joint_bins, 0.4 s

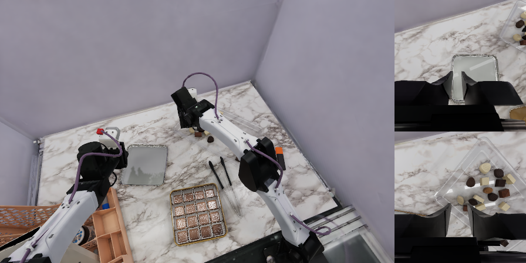R joints 21 147 138 -46 18 23, 580 -136 73, 61 -10 -79, -16 -99 0, 43. L joints -14 113 72 9 6 4, 516 169 97, 80 -29 -53, -35 -94 0, 26. Camera 125 -10 756, 50 -17 -85, -34 -94 -1

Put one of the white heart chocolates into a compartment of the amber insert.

128 128 126 129 128 128 126 128 128 128 128 128 128 78
